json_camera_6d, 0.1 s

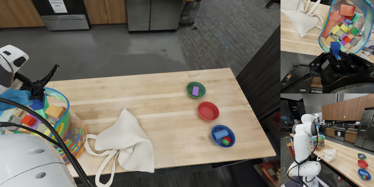R -383 21 558, -1 41 91, -97 22 -11, 31. Camera 826, 0 -53 -85
{"arm": {"position": [-0.383, 0.021, 0.558], "rotation": [0.248, 0.884, -0.397, -0.969, 0.220, -0.115], "gripper": 0.031}}

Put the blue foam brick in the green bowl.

{"arm": {"position": [-0.317, -0.035, 0.633], "rotation": [0.162, 0.900, -0.403, -0.987, 0.142, -0.081], "gripper": 0.000}}
